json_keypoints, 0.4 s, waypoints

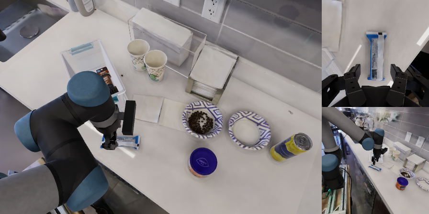R 379 52 82, 1 0 -100, -79 -61 0, 56. Camera 302 -206 725, 35 29 -89, 65 -76 0
{"arm": {"points": [378.6, 52.2, 201.9, 409.4, 75.1, 82.0, 349.1, 28.3, 81.8]}}

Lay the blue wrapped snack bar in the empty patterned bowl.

{"arm": {"points": [377.8, 50.6, 141.3, 392.5, 61.5, 21.3, 363.5, 39.2, 21.3]}}
